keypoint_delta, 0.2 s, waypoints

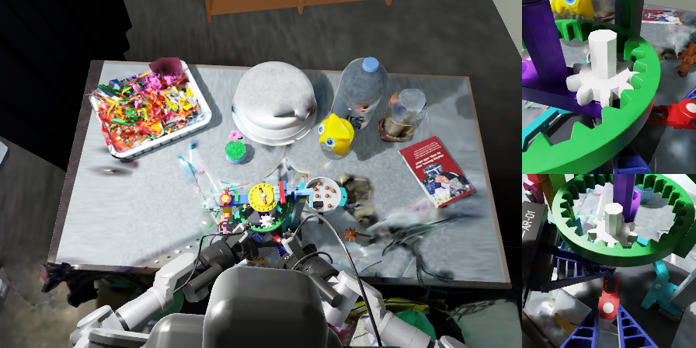R 80 1186 303, -51 56 65, 78 -1 62, 18. L 36 1219 355, 75 30 59, 62 1 -78, 12. Camera 1326, 2 91 40, 100 -2 0

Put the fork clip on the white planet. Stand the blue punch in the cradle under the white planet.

R496500504511500509488500491 L500500500493500509507500491
